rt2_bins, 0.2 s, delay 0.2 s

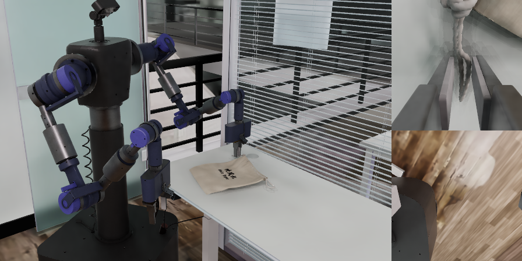R 423 -466 112, 1 2 -100, 1 -100 -1, 90. L 503 301 34, 0 0 -100, -49 -87 0, 13. Camera 977 -1620 878, -32 88 -34, 94 34 0

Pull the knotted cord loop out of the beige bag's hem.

0 128 128 128 128 128 128 1 133 127 128 128 128 115 255
